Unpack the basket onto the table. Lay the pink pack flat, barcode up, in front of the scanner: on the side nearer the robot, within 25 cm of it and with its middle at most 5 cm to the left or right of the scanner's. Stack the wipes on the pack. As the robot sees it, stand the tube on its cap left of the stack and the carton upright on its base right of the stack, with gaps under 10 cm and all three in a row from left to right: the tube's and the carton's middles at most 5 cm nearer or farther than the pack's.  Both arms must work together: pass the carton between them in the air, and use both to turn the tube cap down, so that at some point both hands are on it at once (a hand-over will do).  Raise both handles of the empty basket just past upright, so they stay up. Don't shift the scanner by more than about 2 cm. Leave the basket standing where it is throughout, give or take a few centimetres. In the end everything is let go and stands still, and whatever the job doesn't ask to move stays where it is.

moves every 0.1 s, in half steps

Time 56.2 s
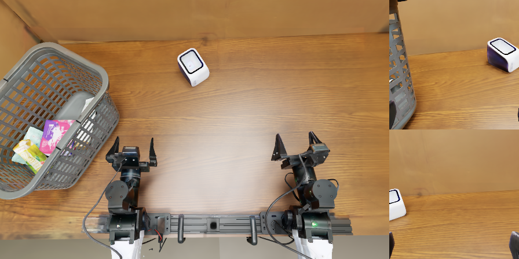C570 R570676309491501600599509509100 L448679309499508600599513500101

L481468492491488495467
L462436485481474490467
L445388478483464486486
L434358477490456485500
L431366476490454485500
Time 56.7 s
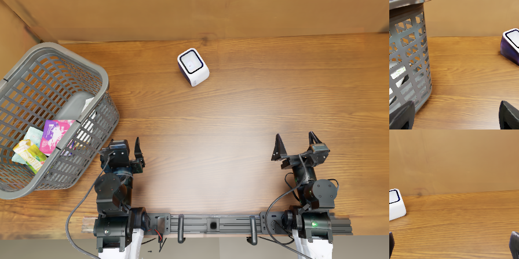C570 R570676309491501600599509509100 L442669305486528595599508512069

L425374479487452485500
L419378481487450485500
L418378485489450486500
L415382488489452486500
L409386490489454486500
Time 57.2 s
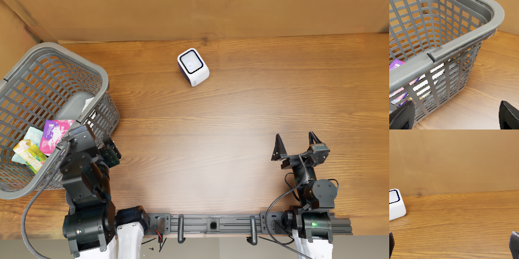C570 R570676309491501600599509509100 L426649300461547579591504542069

L400390489489458486500
L399394490489462483500
L421414495494476487500
L447436502499488493500
L466456500502496496500
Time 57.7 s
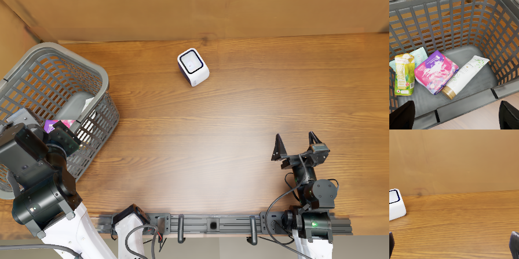C570 R570676309491501600599509509100 L407636298449561561577501564069

L475460498502498499500
L477460498
L482464500501500502500
L484468500
L484468500501500502500
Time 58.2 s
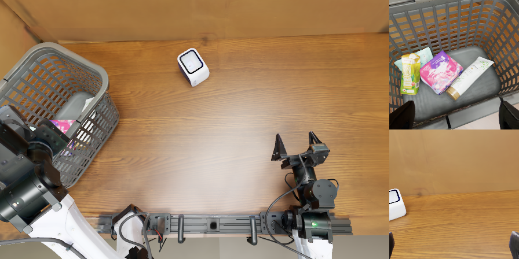C570 R570676309491501600599509509100 L402633298449563558575500566069

L484470500
L484470500501500502500
L489474499
L493474501
L497478500504502505500
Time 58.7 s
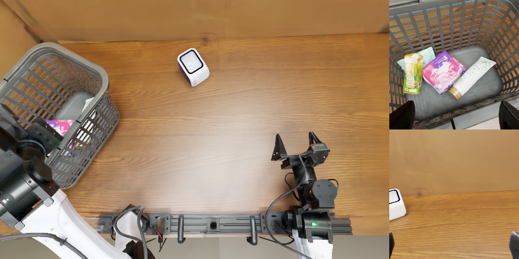C570 R570676309491501600599509509100 L400632297449565557575499567069

L497478500504502505500
L497478500504500505500
L497478500504500505500
L497484500
L499492498
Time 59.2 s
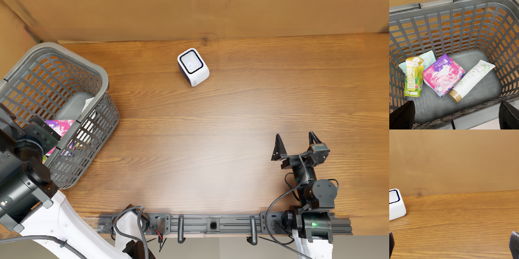C570 R570676309491501600599509509100 L400629297448563558575499567069

hold
hold
hold
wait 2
L476516509488500495500
L454534520475500489500
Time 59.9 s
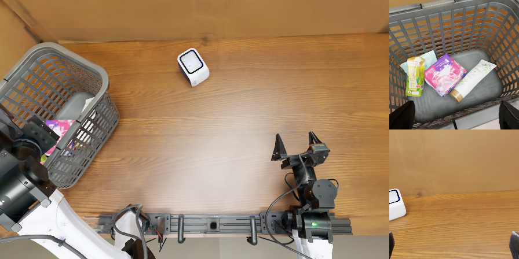C570 R570676309491501600599509509100 L398629297449565556574500567069

L454534520474500490500
L448548522471502490500
L446548516470500491500
L449536514473500496500
L446548511471500496500
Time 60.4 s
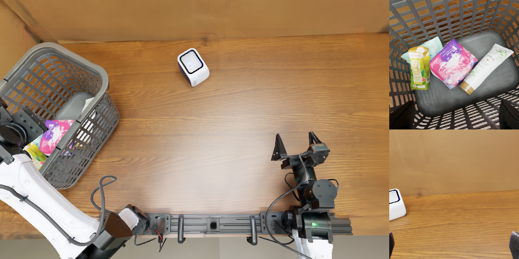C570 R570676309491501600599509509100 L388640303457580543576506565069

L445556506472498497500
L440562506469498497500
L459544500477498501500
L460546499480498501500
L459552495481496502500
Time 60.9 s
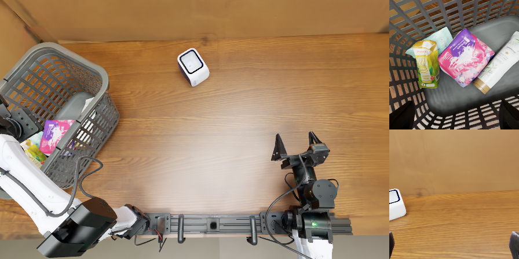C570 R570676309491501600599509509100 L379649305460586531576513564069

L451572497477496501500
L462570495477496498500
L467582488476496496500
L466586487479496499500
L463598484477496498500
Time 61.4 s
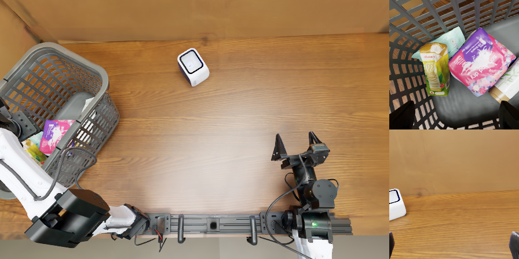C570 R570676309491501600599509509100 L370660306458588523575519564069

L473584483479498497500
L476584481479498497500
L475586479480498498500
L472596476479496497500
L481588477481496495500
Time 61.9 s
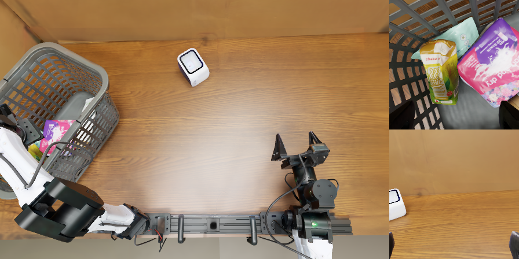C570 R570676309491501600599509509100 L364674305458590515574524563069

L485578476483496496500
L490566475487498497500
L491564476487498497500
L497562477486498496500
L498556478486498496500
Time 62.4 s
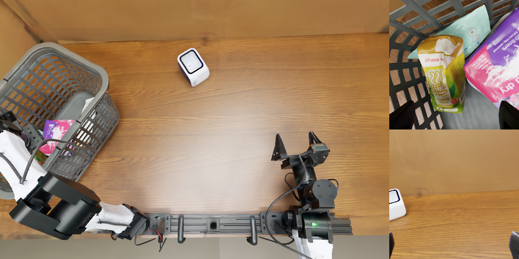C570 R570676309491501600599509509100 L361682303458590512574526562069

L499550480489498496500
L498546481489498496500
L500546482489498496500
L500546482489498496500
L502546480489498496500
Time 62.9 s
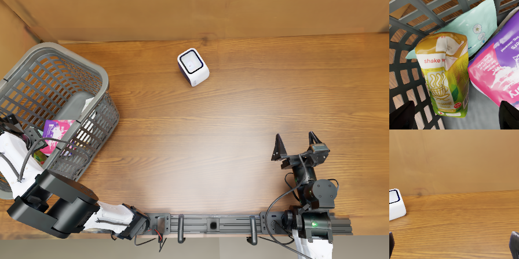C570 R570676309491501600599509509100 L359686302458590510574527562069

L503540482492498496500
L506536485492498496500
L507532486492498496500
L508530488492498496500
L507530486492498496500
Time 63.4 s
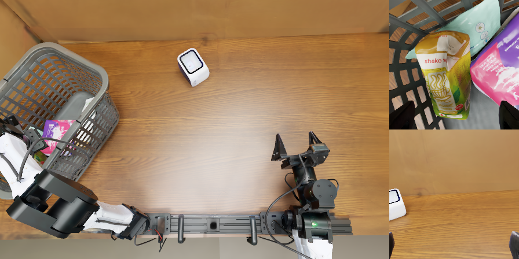C570 R570676309491501600599509509100 L359688301458590510573528562069

L507530486492498496500
L507522489492498496500
L503512495
L502504499
hold
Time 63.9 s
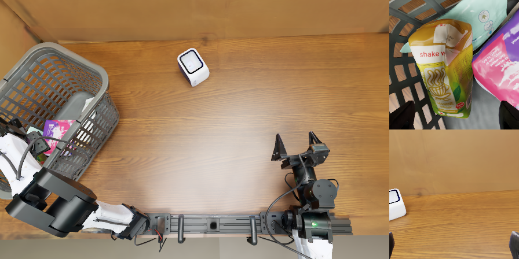C570 R570676309491501600599509509100 L359690300459591506573529562069

L503502500
L504502502
L504502502
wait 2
L489524499502498499500
L479542499
L480544501502498499500
L482538497
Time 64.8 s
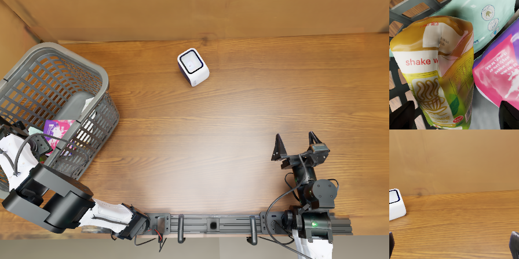C570 R570676309491501600599509509100 L357697300460591505573529562069

L479528499
L479526499
L486520499
L489516499
L487512503
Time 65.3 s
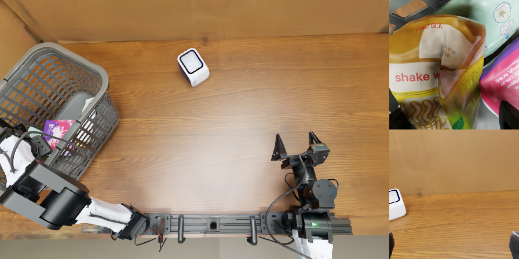C570 R570676309491501600599509509100 L355702300459591505572529563069

L487514503
L488518502
L490522500
L492522499
L494518499502500499495
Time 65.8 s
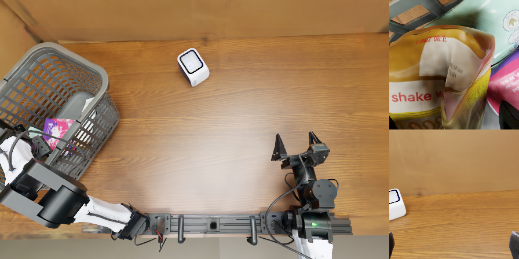C570 R570676309491501600599509509100 L353704300458591505572529563068

L496514498502500499495
L497512500500500497492
L497508500502500499492
L497506500502502499492
L497504500502502499492
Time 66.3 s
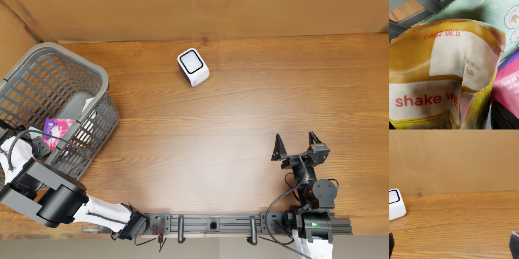C570 R570676309491501600599509509100 L353705300459591505572529563054

L497502500502500499492
L497500500502500499492
L498500501501500502492
L498500501501502502492
L498500501500500500492
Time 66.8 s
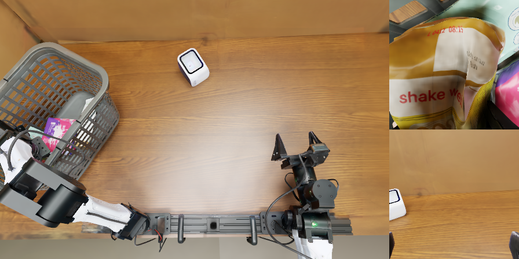C570 R570676309491501600599509509100 L353705300459591505572529563044

L500500500500500500492
L500500500500500500495
L500500500500500500495
L499500498500500500506
hold
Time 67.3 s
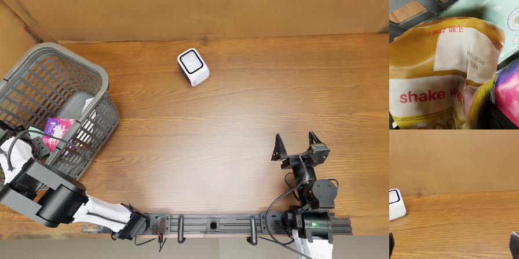C570 R570676309491501600599509509100 L353705300459591505572529563044

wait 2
L504480499
L507460499
L510440500
L505420506504500505500
L507396531512506511500
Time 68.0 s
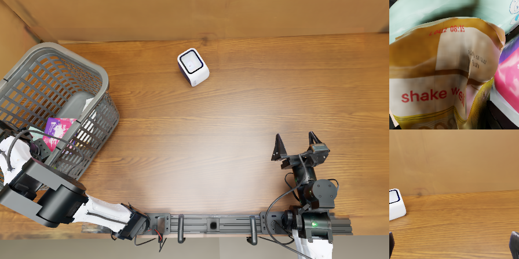C570 R570676309491501600599509509100 L357705297466594501574527561044

L514380551520510515500
L515382555523512515500
L525384565524514514500
L534388566523516509500
L539384569525518508500
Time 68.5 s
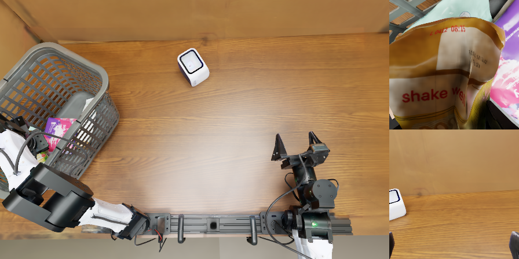C570 R570676309491501600599509509100 L361692304466593509579523557044

L526400556522512511500
L529398554525512511500
L539396553523514509500
L547386560525516508500
L539392553525514508500
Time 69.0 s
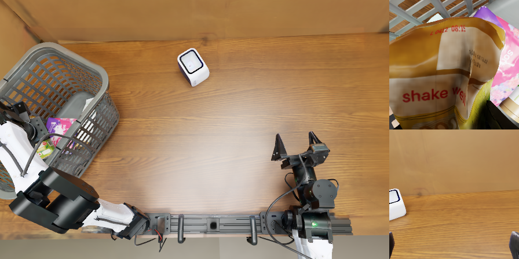C570 R570676309491501600599509509100 L368681312467593519584519551044

L542392551525514508500
L549392547525514505500
L557384554526516507500
L548394546526514507500
R492500499495494494485 L551394543526514507500
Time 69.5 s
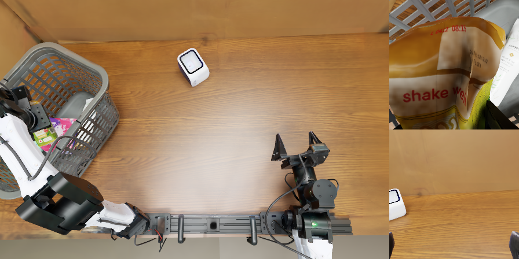C570 R570676309491502600599508509097 L375670319471591530589514544043

R482500500490488488485 L559394540527514504500
R473496499486482483493 L568388545527518504500
R475478498492484484500 L559396537527514504500
R473466496496482483500 L561396533527514504500
R472470497495480481500 L568398529527516501500
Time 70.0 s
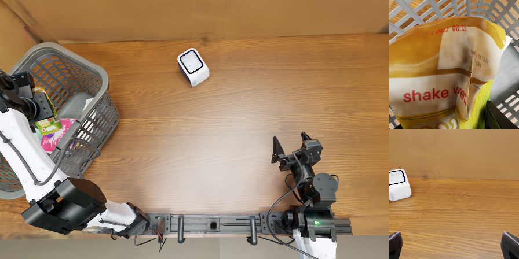C570 R566679309484515598599502516086 L384659325476589539593509536043

R468472496493478479500 L579392533528518500500
R472472497497482484500 L569402526527516501500
R471470496499478483500 L572402521527516501500
R468470496496476483500 L579404518527518498500
R463470497493472482500 L591400519529522497500
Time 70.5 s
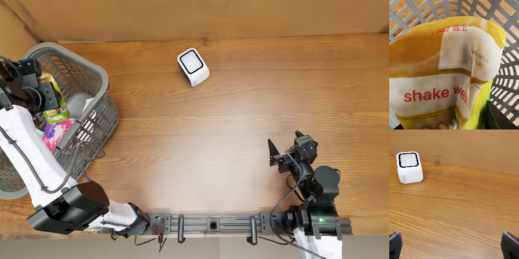C570 R561679308474526593596494528086 L396649330483586549597504526043

R472468497499478486500 L575410513526516500500
R469470497499476486500 L579414508526518497500
R466470494497474484500 L588418503525520495500
R462468495494470484500 L602414504526524494500
R469468497500476487500 L584420501525520495500
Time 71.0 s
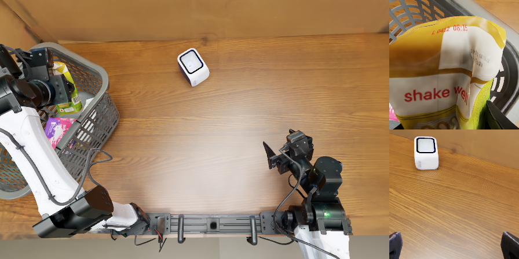C570 R557679308464536586590489542086 L409641333494582557599499513043

R466468497501474489500 L586422497526522494500
R464470494500470487500 L592428492525524492500
R459468495497466487500 L609428491525530490500
R469466497502474490500 L589438489521522493500
R466466497502472490500 L591448485519524492500
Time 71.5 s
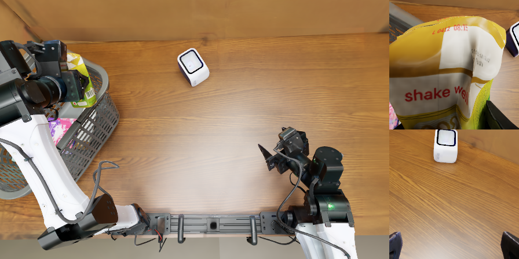C570 R552678307455544578582487555086 L422634334506576565600494499043

R464466494500468490500 L597456482520528489500
R459466495498464491500 L603458480518530488500
R456462494499460493500 L609460478520534486500
R452460493499456493500 L613466477521538485500
R456460494503460495500 L602470476520534486500
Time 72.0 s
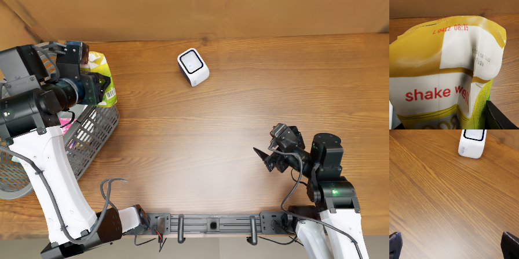C570 R546676306443553563569488572086 L439631332523569568597488480043

R452456495505456496500 L602474473520538486500
R451456494503454497500 L605476470521540485500
R456458497504460499500 L592480470518536488500
R455454496505456503500 L594482466518540488500
R451454494502452506500 L598486465523544487500
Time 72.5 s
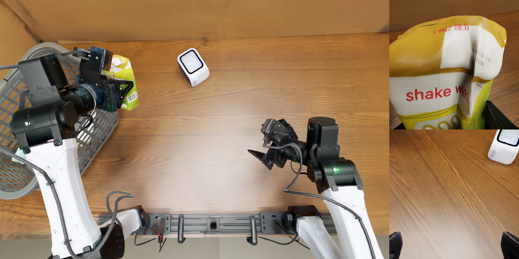C570 R539674305432559544550494586086 L454632330542560568590483459043

R456452497508458506500 L584486467520536489500
R453450500508456509500 L586490463520540489500
R450448500506452513500 L593492462523544487500
R459452503507462512500 L577492465518536488500
R457450504510460518500 L579496461518538488500
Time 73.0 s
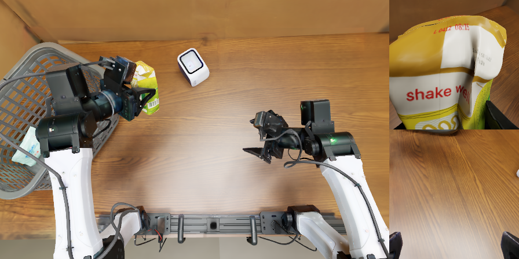C570 R533670306421557524529500596086 L467635328560551562577482439043

R451444504507454521500 L585498458523542487500
R443438516506450529500 L597508454524550482500
R441436523510448534500 L599514450523554481500
R439434530510452541500 L596518449523554481500
R437432537514456545500 L594520448523554481500
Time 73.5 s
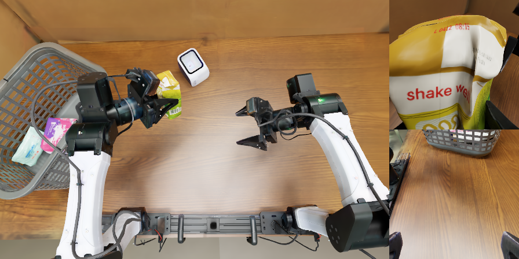C570 R524663310411545497501509600086 L483642325580536549556487418043

R442438543515464550500 L586518447522552482500
R449442542514472548500 L573516447519546485500
R458448540514478545500 L561510452517540486500
R469458528515486534500 L543504462511530491500
R478466518519492523500 L537504467509526492500
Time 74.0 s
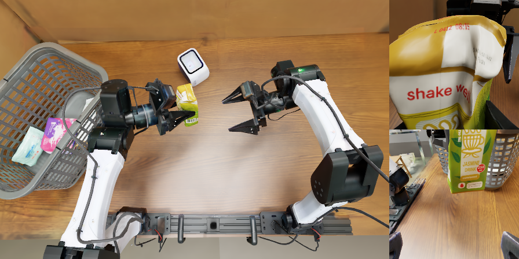C570 R517658317405526483484507599086 L494647320591525533535493407043

R485470507516496516500 L534504472509524492500
R488474505509496511500 L534506469508522494500
R490478503508498509500 L531506472506520495500
R490482503505498509500 L527502473508520494500
R491488502502498506500 L526502476506518495500
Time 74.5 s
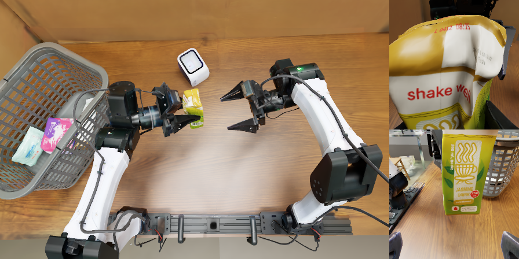C570 R516656318404522483483502598086 L498650319594521526527496404043

R496492501 L525502474506518495500
R500496503 L525502474506518495500
L522498477506514495500
L518496478505512496500
L515492480500510497500
